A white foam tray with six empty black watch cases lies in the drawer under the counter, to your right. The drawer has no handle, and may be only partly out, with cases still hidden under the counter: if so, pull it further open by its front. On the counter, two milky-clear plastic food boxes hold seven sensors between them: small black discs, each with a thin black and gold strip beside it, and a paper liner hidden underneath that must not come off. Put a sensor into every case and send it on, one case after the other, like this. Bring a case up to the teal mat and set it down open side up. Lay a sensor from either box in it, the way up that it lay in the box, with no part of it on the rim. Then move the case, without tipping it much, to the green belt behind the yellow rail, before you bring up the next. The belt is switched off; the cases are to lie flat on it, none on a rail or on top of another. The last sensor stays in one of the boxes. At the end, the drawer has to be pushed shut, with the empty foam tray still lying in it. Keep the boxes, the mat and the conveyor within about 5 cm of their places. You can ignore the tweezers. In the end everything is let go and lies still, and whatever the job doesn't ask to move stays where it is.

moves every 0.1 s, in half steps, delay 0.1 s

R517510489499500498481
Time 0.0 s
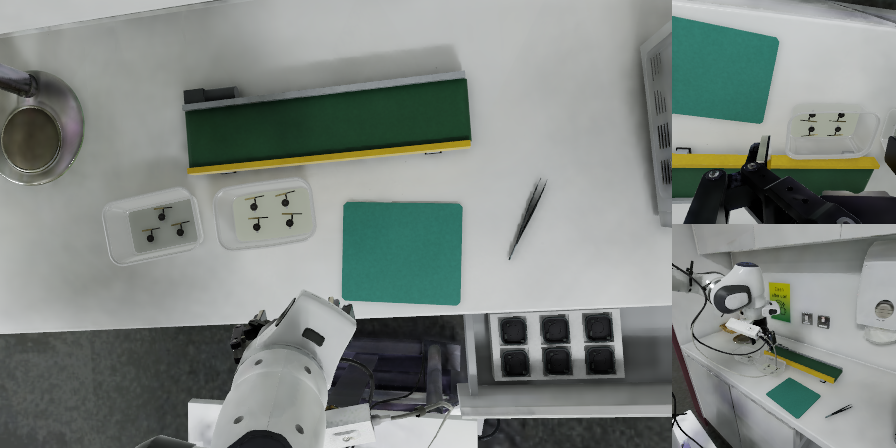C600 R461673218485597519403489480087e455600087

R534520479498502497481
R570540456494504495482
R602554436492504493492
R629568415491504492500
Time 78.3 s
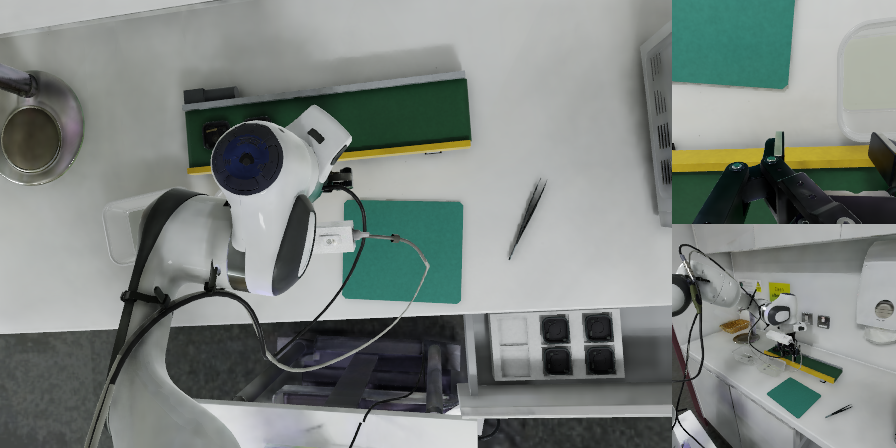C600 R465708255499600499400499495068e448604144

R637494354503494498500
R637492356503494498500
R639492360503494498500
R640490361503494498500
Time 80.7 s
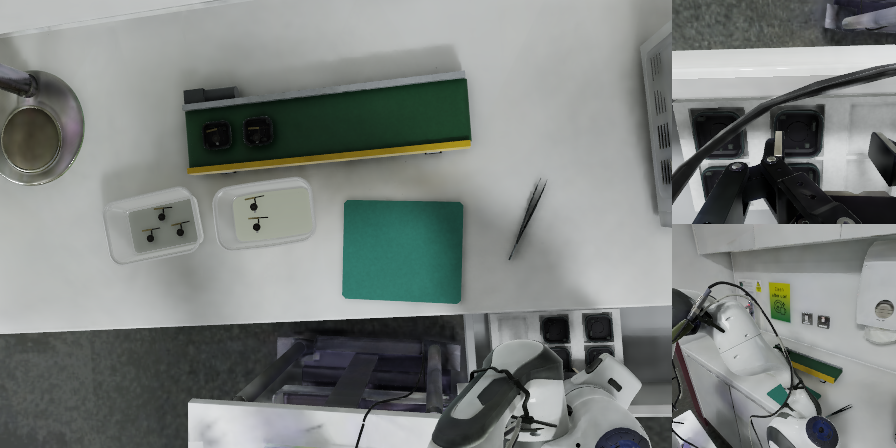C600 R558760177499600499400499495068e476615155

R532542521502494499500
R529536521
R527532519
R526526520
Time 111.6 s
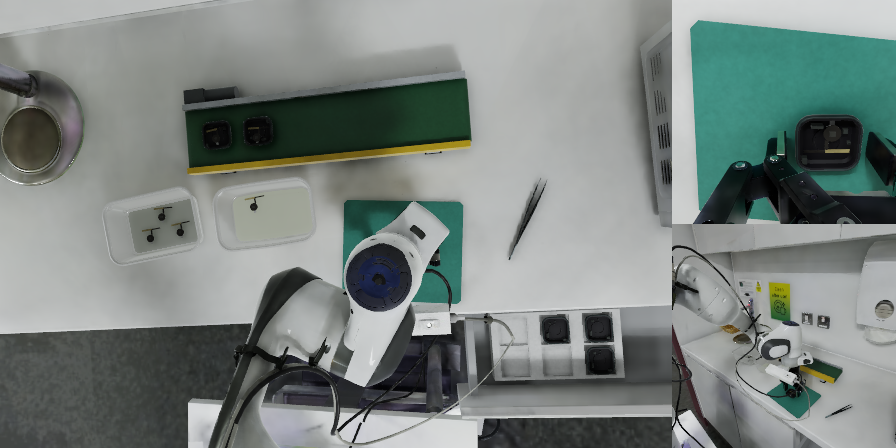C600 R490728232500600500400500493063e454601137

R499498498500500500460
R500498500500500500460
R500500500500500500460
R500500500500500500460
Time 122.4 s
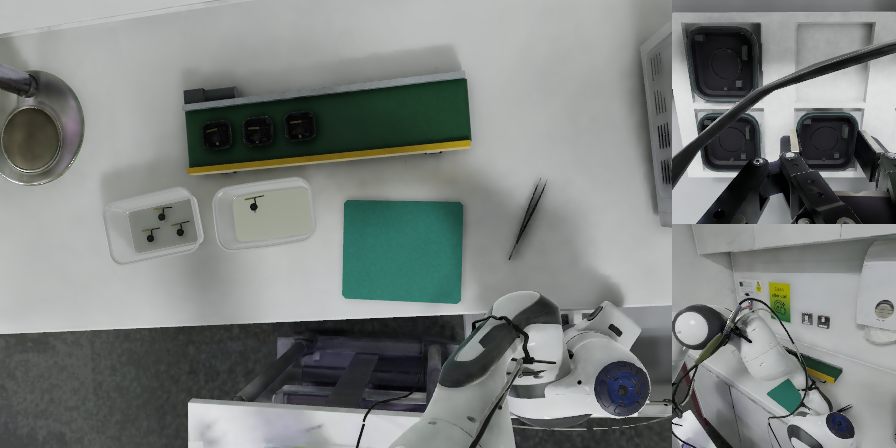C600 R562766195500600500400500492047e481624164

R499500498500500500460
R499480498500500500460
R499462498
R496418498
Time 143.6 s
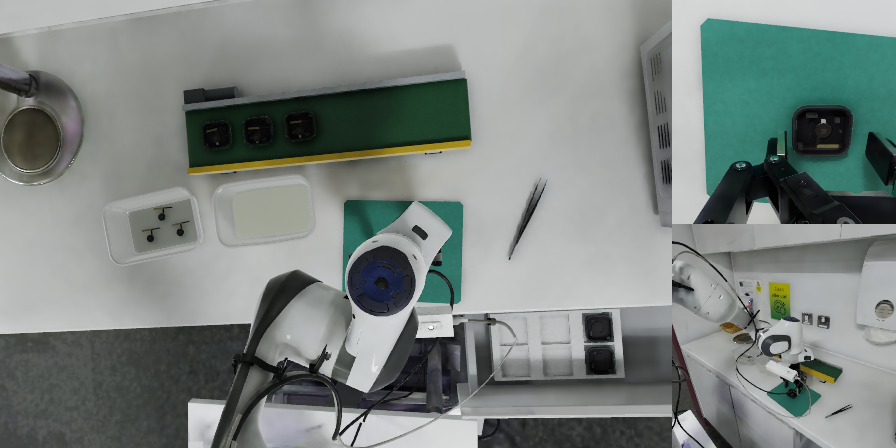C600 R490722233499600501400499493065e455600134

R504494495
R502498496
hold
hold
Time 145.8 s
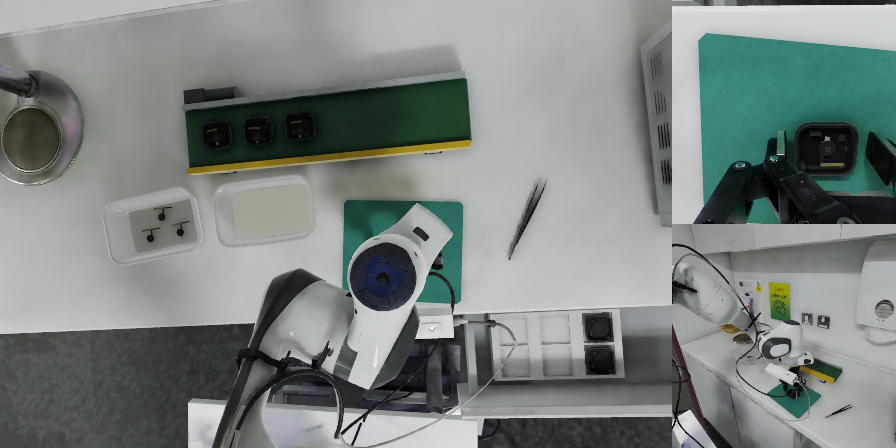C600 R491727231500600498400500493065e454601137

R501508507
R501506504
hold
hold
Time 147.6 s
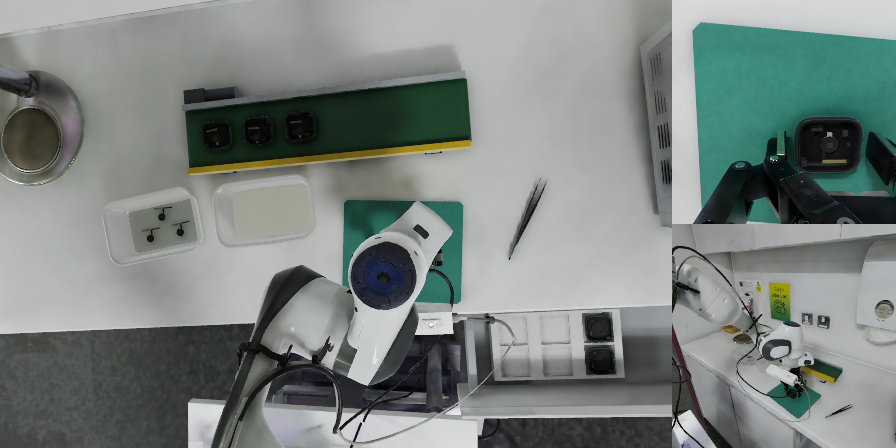C600 R491728232500600500400500493065e454601138

R499498498500500500460
R499498498500500500460
R499498498500500500460
R499498498500500500460
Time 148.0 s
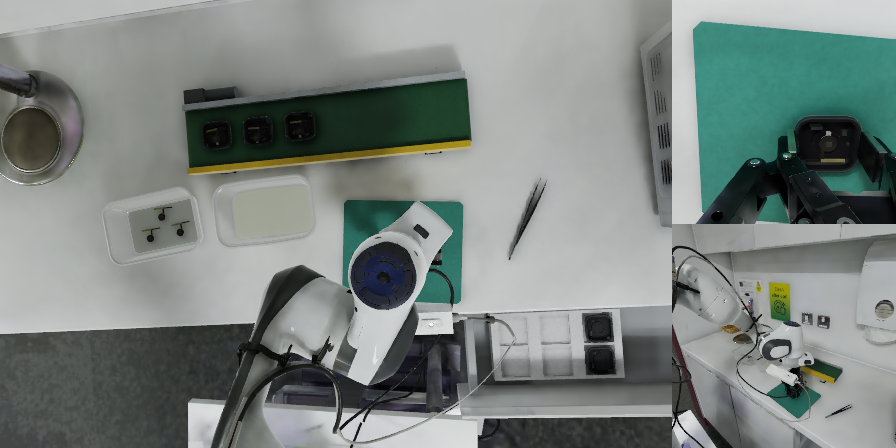C600 R491728232500600500400500493050e454601138

R499498498500500500460
R499498498500500500460
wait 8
R500482497
R500462497
R493426511
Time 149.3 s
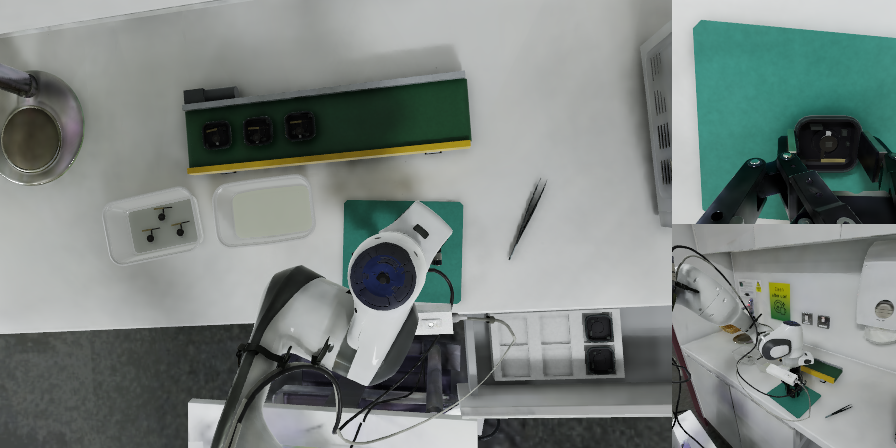C600 R491726233500600500400500493050e454601136

R488396524
R474396568
R460408605
R446446640
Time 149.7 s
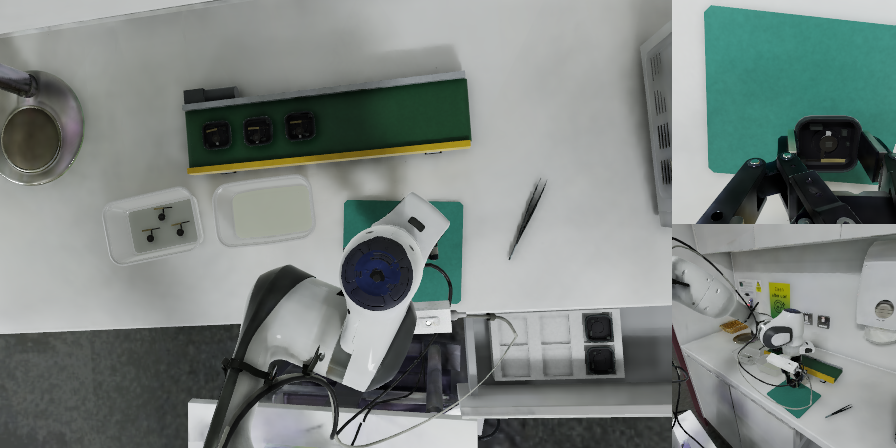C600 R488711239498600502400499492050e454600135

R436480666495502496490
R431508685492502496490
R434524695492502496490
R439534689492502496490
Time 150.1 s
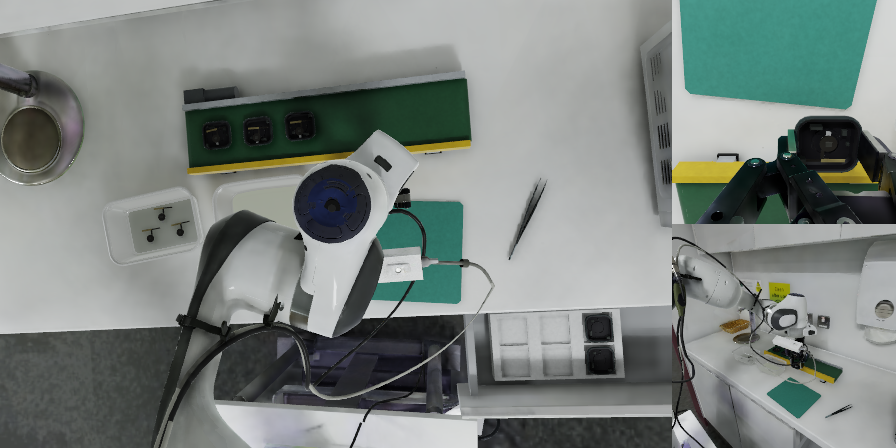C600 R477705260498600503400498491050e451605146

R444538682492502496490
R459556646492504496490
R471570616495504496490
R487572575495504496490
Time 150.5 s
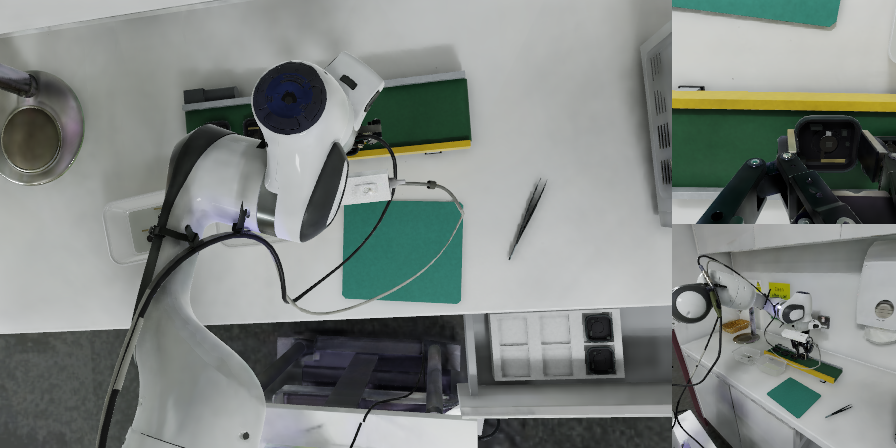C600 R469710281499600502400499490050e447616163

R495564546496504498490
R499544528
R497528522
R496520521
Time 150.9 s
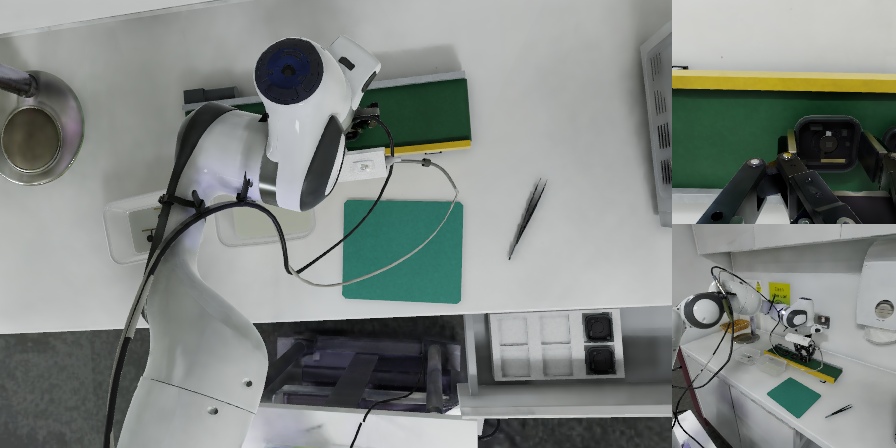C600 R469716284500600500400500490050e446622169

R495518519
R493520518
R493520518
R495520516
R495520516
R495518516
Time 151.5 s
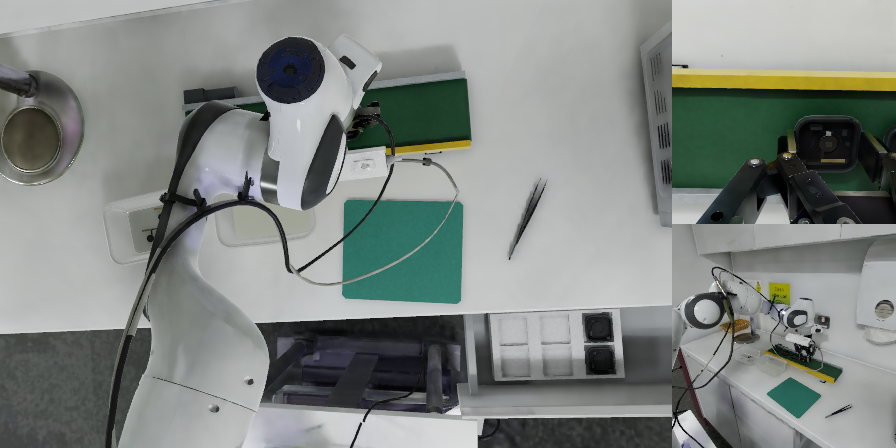C600 R469716284500600500400500491050e446623170

R494518515
R497512512
R498506507
hold
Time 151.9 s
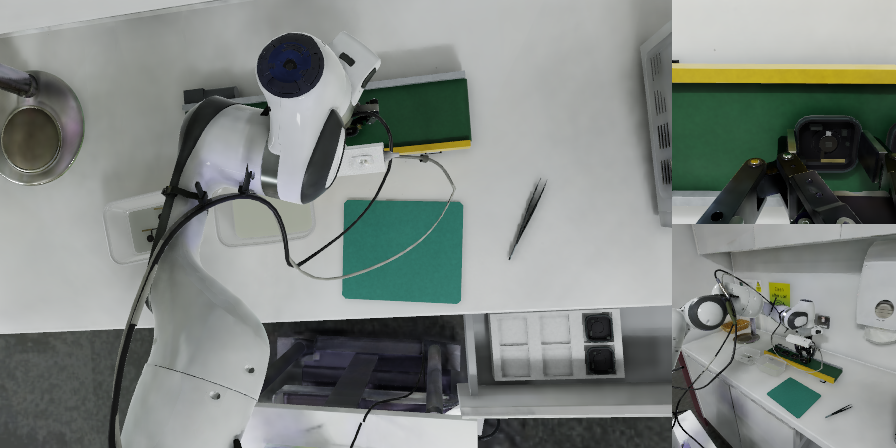C600 R468719286500600500400500492050e446624172

hold
hold
R500498497
R500498497
R500498497
R499498496
R499498496
R499498496
R499498496
R499498496
R499498496
R499498496
R499498496
R499498496
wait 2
R500502497
R500504497
R500504497500500500514
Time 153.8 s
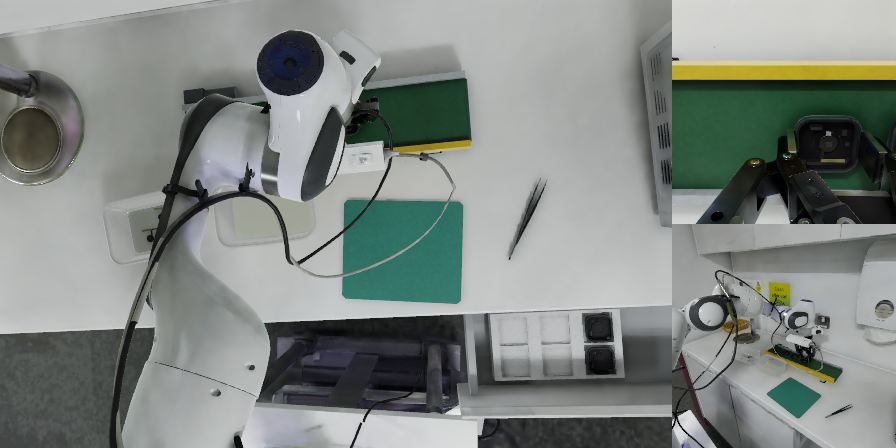C600 R468719287500600500400500492050e446625172

R500504497500500500512
R500504497500500500512
R500504497500500500507
R500482497
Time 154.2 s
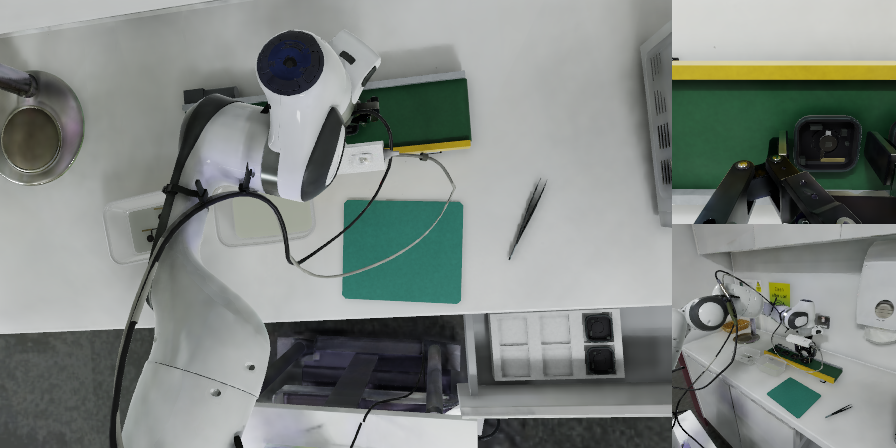C600 R468719287500600500400500492062e446624172

R502460496
R527434466500500500506
R553416441500500500505
R593432398
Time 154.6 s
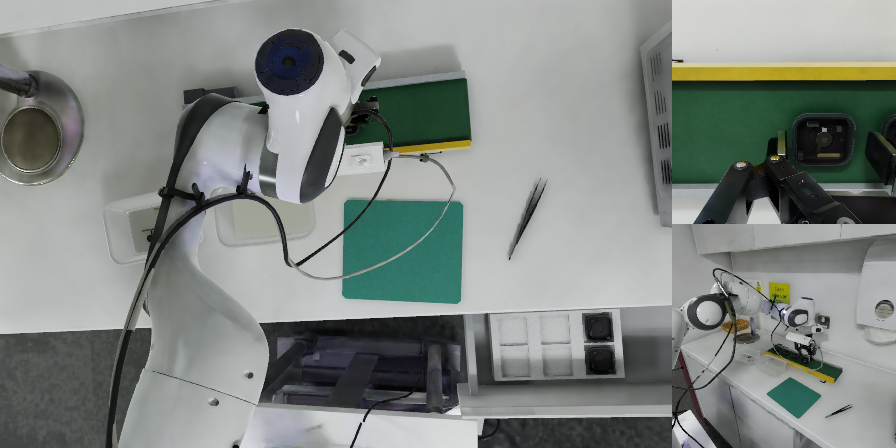C600 R470713285499600500400499493069e447621169

R620458364
R632484340
R634498333
R630504334503494498500
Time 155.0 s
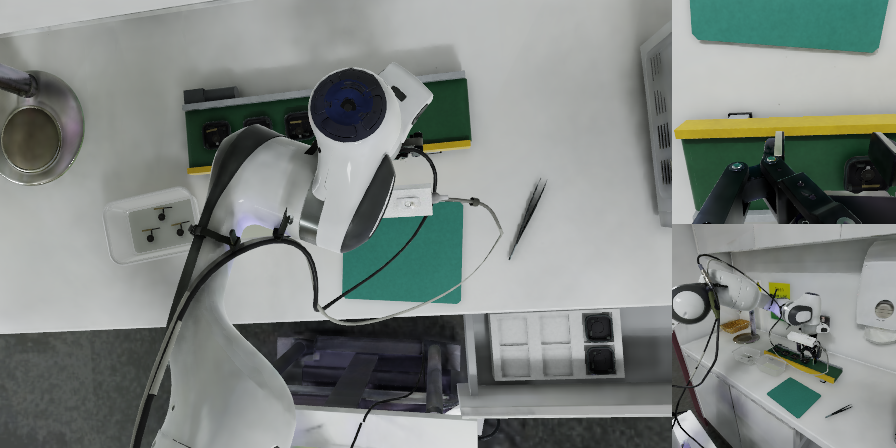C600 R489707266499600498400498495068e452612157

R625504338505494496500
R623502342505492496500
R623502345505492496500
R625500348506492495500
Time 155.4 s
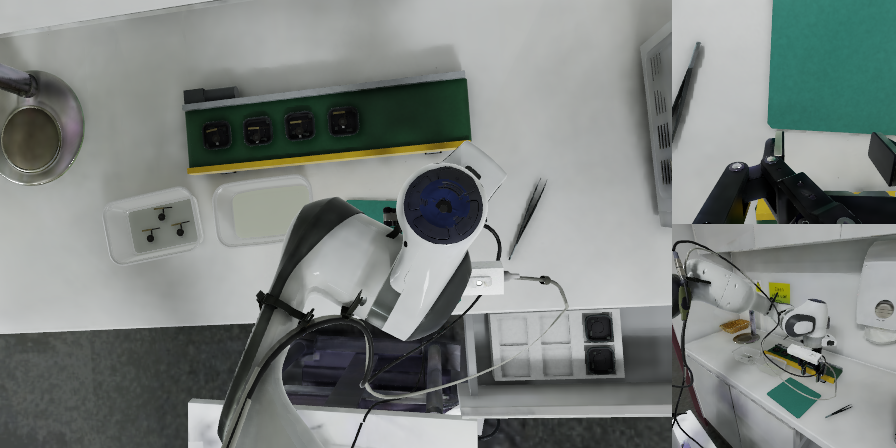C600 R509708242498600497400498495068e457604144

R627500351506494495500
R629498353506494495500
R627498354506494495500
R630498357506492495500
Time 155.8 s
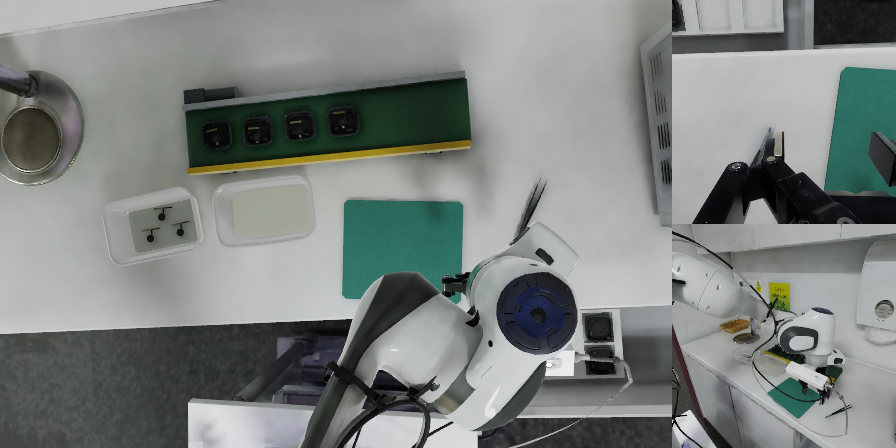C600 R528708219497600497400497496068e461600133

R631498358506492495500
R635502360505492494500
R640506364505494494500
R646524375504494492500
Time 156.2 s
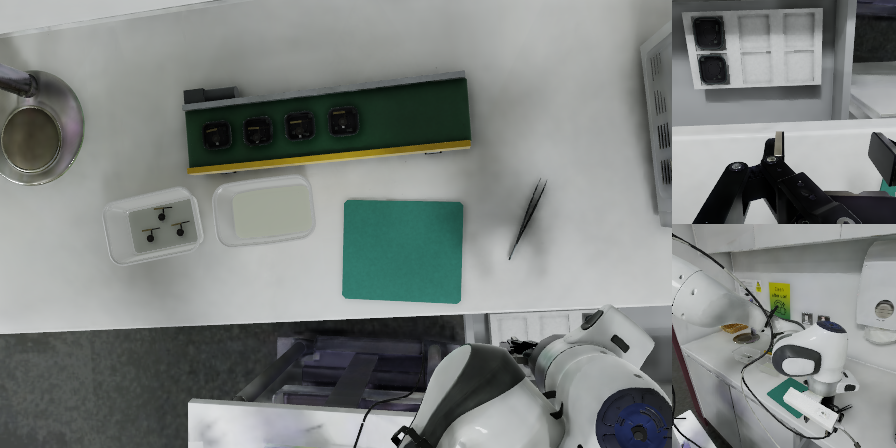C600 R547709196496600498400496495068e465599126

R653542387504494492500
R652582425502494493500
R657620457499494493500
R645656489495494491500
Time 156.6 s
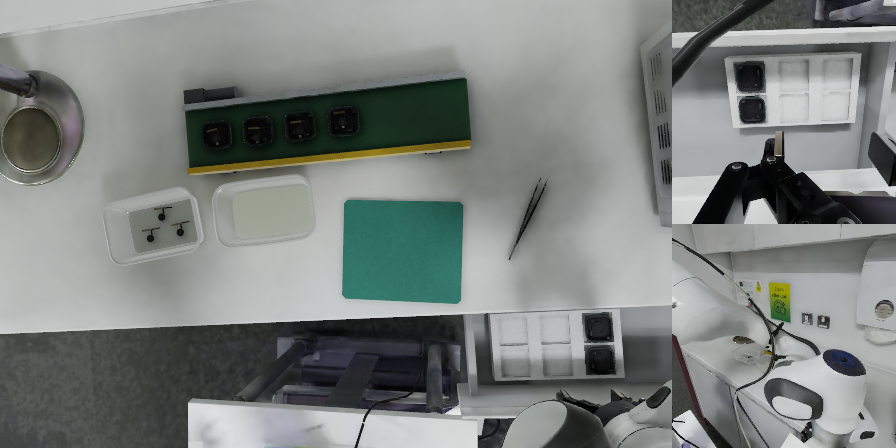C600 R564716180495600504400495495068e470602131

R635684507491494489500
R601694516490492490500
R574694514490492490500
R557664512493492491500
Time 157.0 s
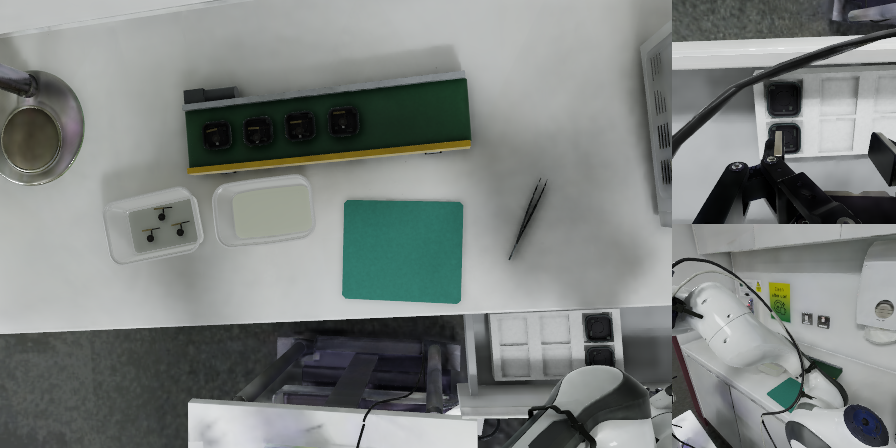C600 R575742180496600501400496495068e481613149

R547634509495494491500
R545596509499494493500
R542572508501494492500
R542550508501494492500
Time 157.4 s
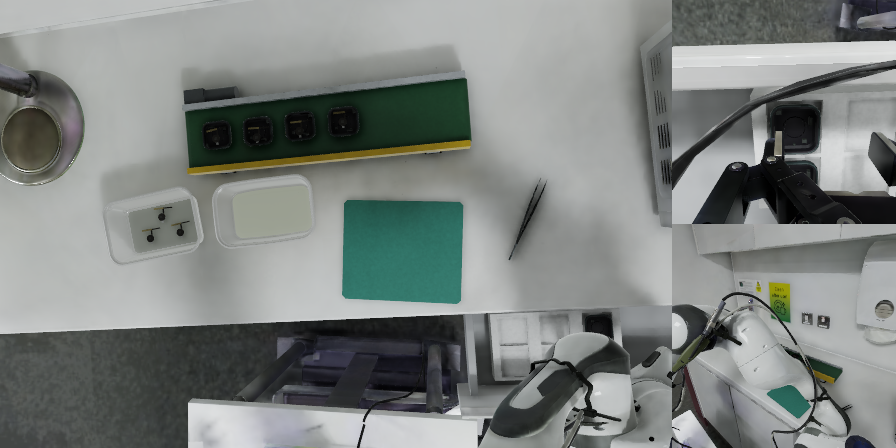C600 R576760180496600499400496495068e488623158

R539538508501496492500
R536532507501496492500
R533530507501496492500
R532524506501494492500
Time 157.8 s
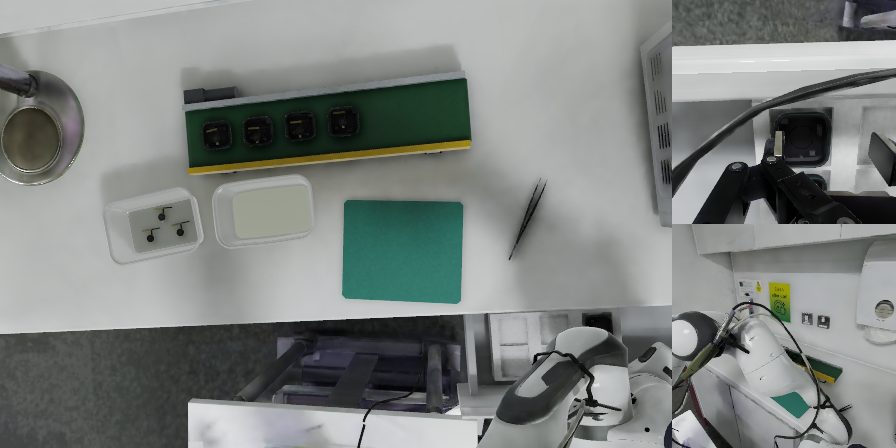C600 R577764180496600499400496495068e490626159

R532518506501494492500
R532512506501494492500
R532508506502494493500
R532506506502496493500
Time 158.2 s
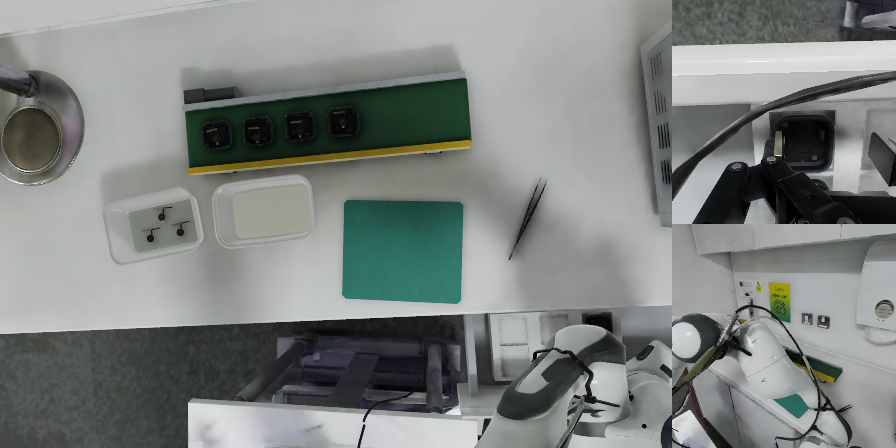C600 R578766181497600499400497494068e491627160

R528508504502496493500
R518508501
R508506501
hold
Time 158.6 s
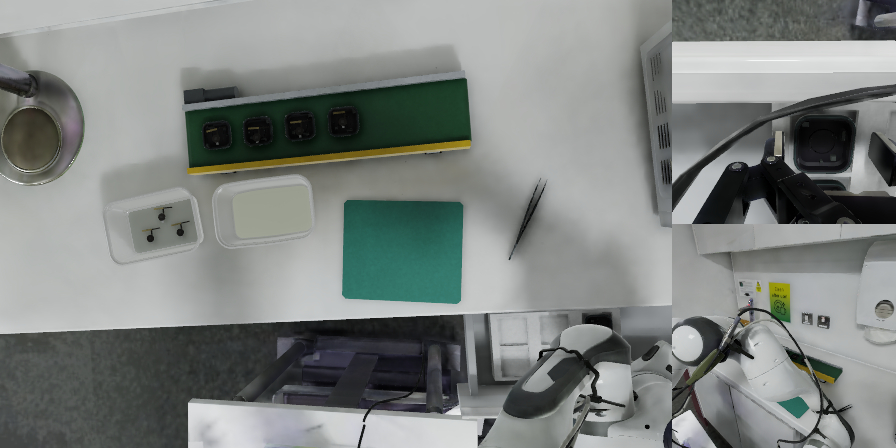C600 R581767181500600500400500492068e492628160

hold
R498496501
R497496500
R497496500
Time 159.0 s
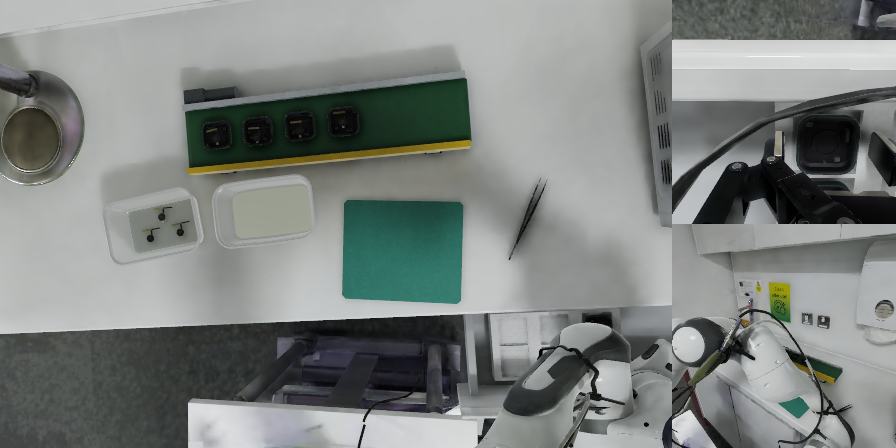C600 R581767181500600500400500492068e492629160

R497496500
R497496500
R497496500
R497496500
R497496500
R497496500
R497496500
R497496500
R497496500
R497496500
R496498498
R496498498
R496500498
R495500496
R495500496498500501460
R498500497498500501460
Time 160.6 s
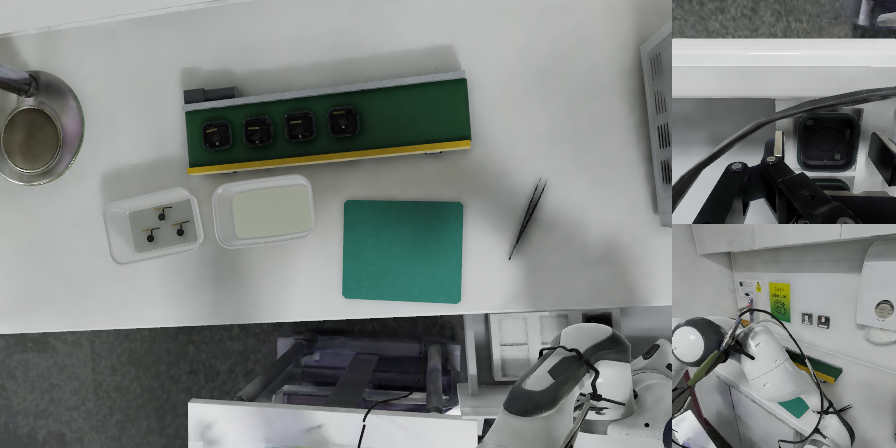C600 R581767181500600500400500492066e492629160

R498500497498500501460
R499500498498500501460
R499500498498500501460
R499500498498500501460
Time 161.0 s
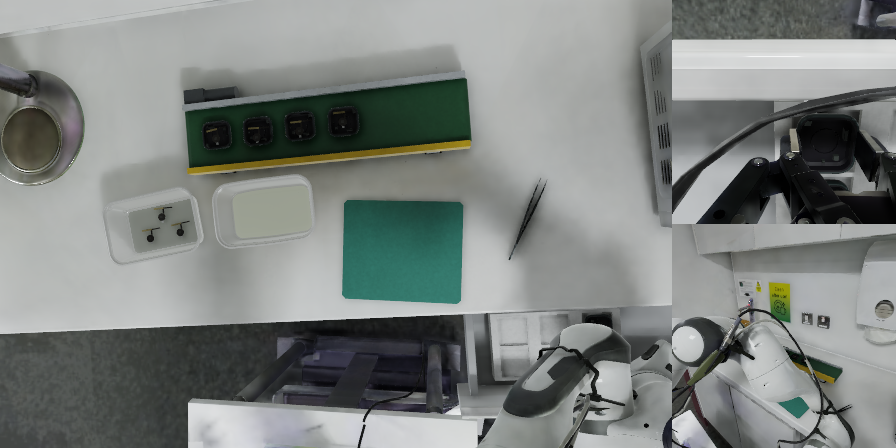C600 R581767181500600500400500492047e492628160

R499478498498500501460
R499456498
R496408498
R493368498
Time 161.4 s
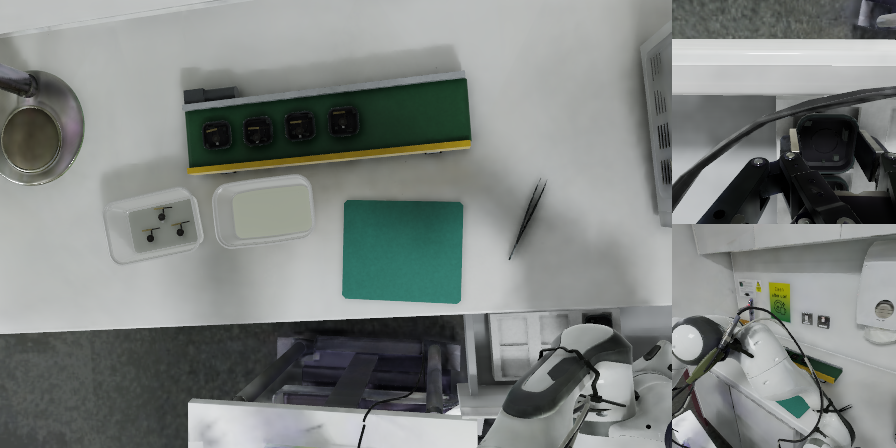C600 R582763181500600500400500492047e490625158

R468334497500492500490
R441316495501486502490
R405316492501476502490
R381322491502468503490
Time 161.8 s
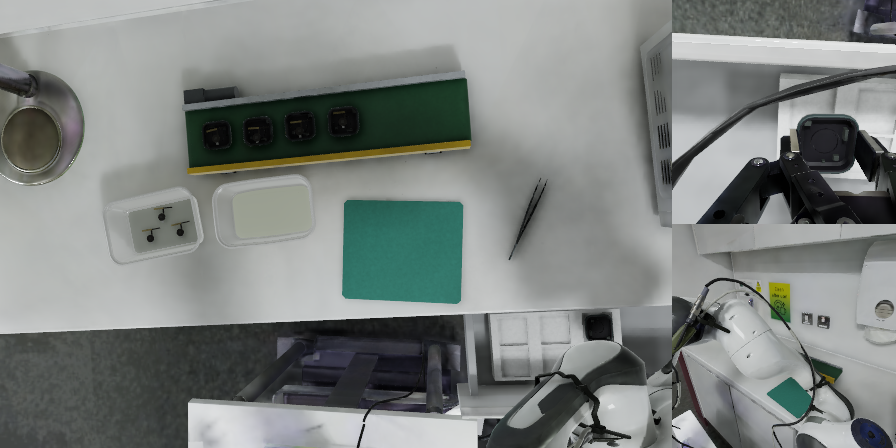C600 R579738181501600499401501484047e481614149

R360336499502460503490
R346348510502452503490
R335378539504442502490
R331402562504434502490
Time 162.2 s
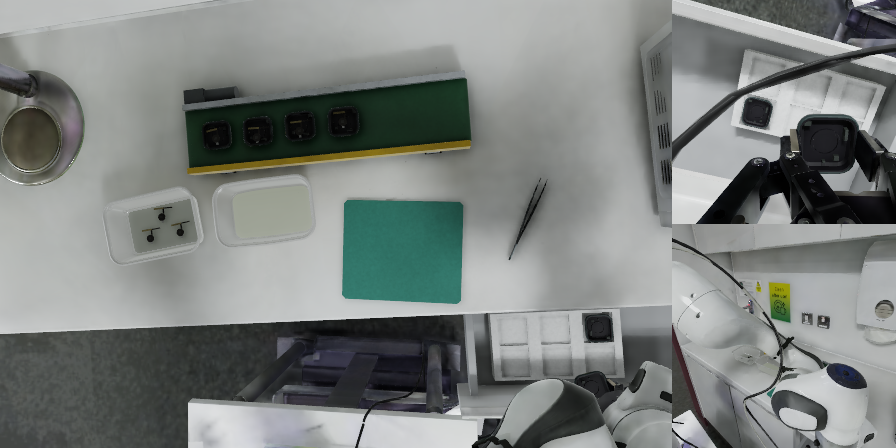C600 R559716183500600498408499460047e468601129

R332438590504428499490
R337464606502424499490
R344484613500420497490
R354492615500418497490
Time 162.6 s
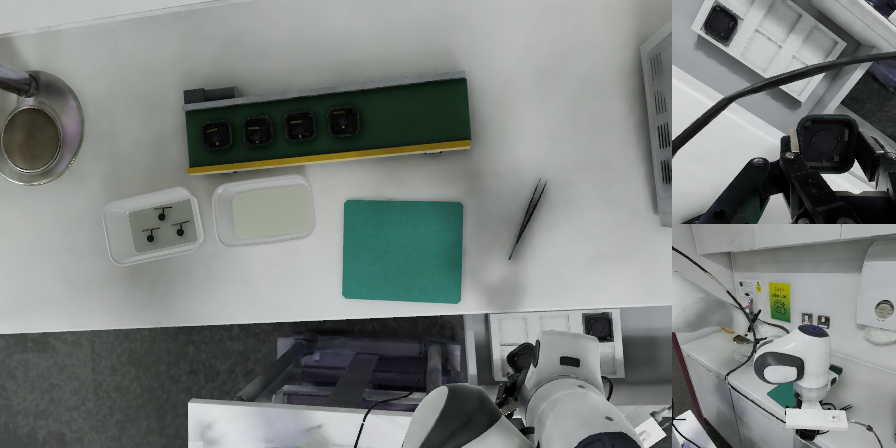C600 R532709198498600501429499430047e462597116

R360494616499418496490
R365494620499418496490
R371498620500420497490
R378506620500422497490
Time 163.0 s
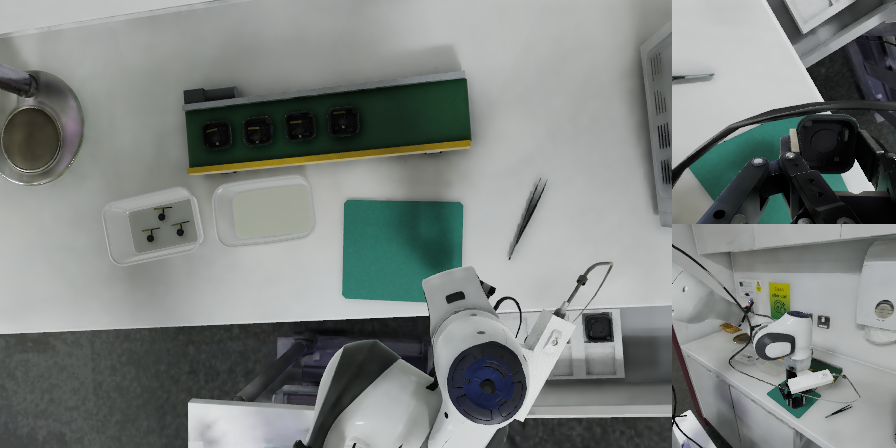C600 R508709215499600500464499407047e459597118

R400530613500428497490
R418554606500436497490
R453578587500450497490
R480592569500462497490
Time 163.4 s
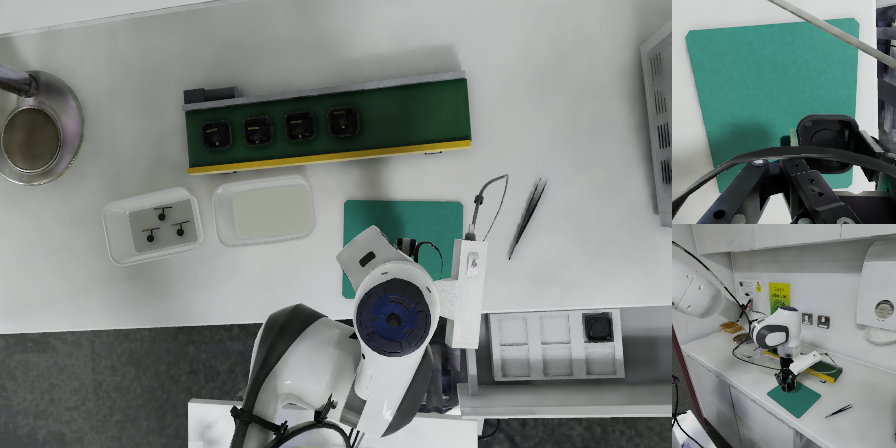C600 R490714226499600499497499400047e457598124

R504582550502476496490
R513564540503486498490
R514540535503492498490
R512522531504496499490
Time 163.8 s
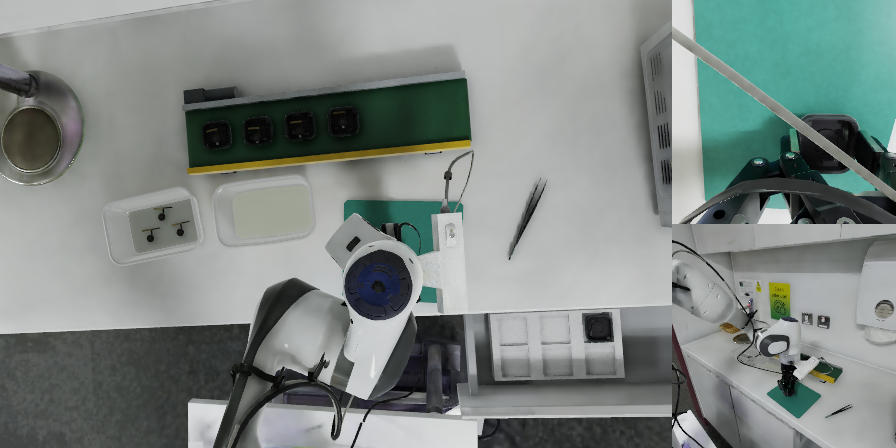C600 R490725229499600498507498400047e455600133

R510512530
R510508530
R509508528
R511508527
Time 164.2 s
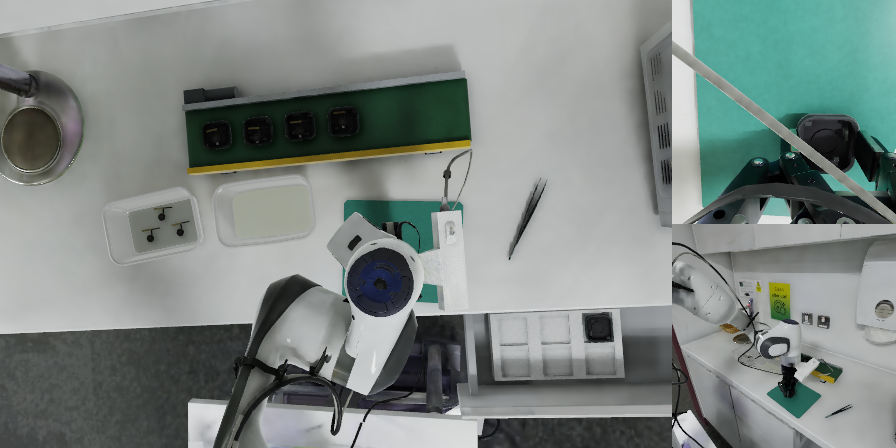C600 R490725229499600498507498400047e455600134

R511508527
R511508527
R511508527
R510506523
R509504518
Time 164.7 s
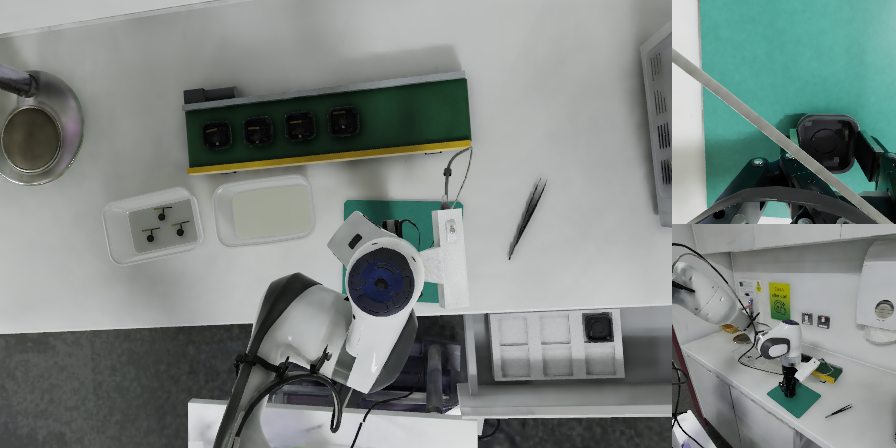C600 R490726231499600500508500400047e455600136

R507502512
R503500508
hold
hold
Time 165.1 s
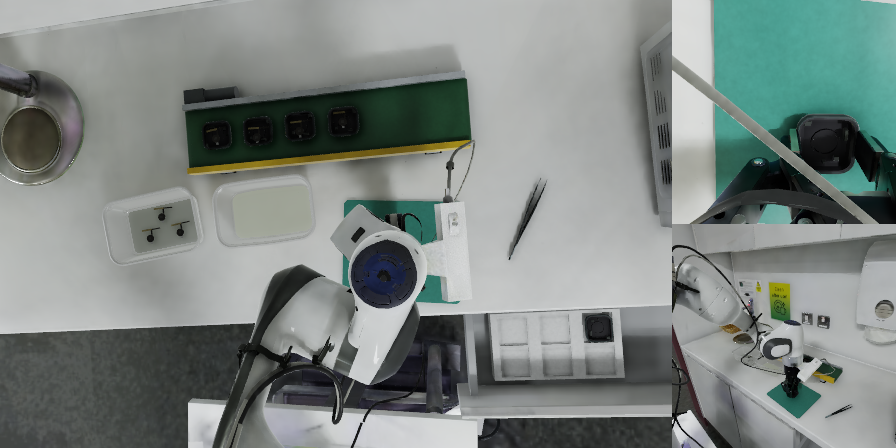C600 R491727233500600500508500400047e455601138

R498496497
R499496496
R499498496
R498498497
R498498497
R498498497
R498498497
R498498497
R498498497
R498498497
R498498497
R498498497
R498498497
R498498497
R496500495
R496504495
R498504494500500500518
R499504496500500500518
